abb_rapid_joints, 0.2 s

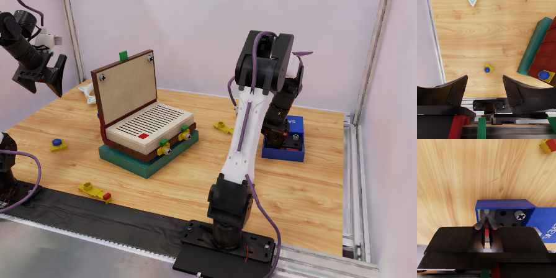R joints -7 121 90 -62 -16 -105, 390 -345 28, -2 28 -96, 99 12 1, 5. L joints 7 62 60 -52 4 6, 257 327 186, 58 -1 -82, -1 -100 0, 89. Camera -556 -440 623, 81 26 -52, 30 -95 0
T_ROB_R: MoveAbsJ [-7.5,121.1,90.2,-62.4,-16.4,-105.1], vmax, fine, tool0;
T_ROB_R: g_MoveTo 5.4;
T_ROB_L: MoveAbsJ [7.3,62.3,59.8,-51.9,4.4,6.3], vmax, fine, tool0;
T_ROB_L: g_MoveTo 89.1;

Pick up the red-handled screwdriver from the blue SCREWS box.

T_ROB_R: MoveAbsJ [-7.4,117.9,95.1,-68.8,-17.2,-103.9], vmax, fine, tool0;
T_ROB_R: g_MoveTo 0.0;
T_ROB_L: g_MoveTo 89.7;
